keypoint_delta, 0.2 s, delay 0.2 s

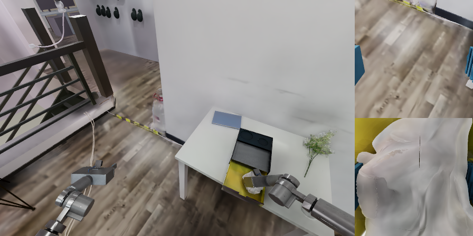R 374 805 373, -3 90 42, 100 0 7, 69. L -380 711 416, -1 65 76, 100 4 -2, 74. Base. Camera 831, -1 68 74, 100 2 0

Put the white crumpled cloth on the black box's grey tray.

R499464501504500498495499499 L500500500 B500500500
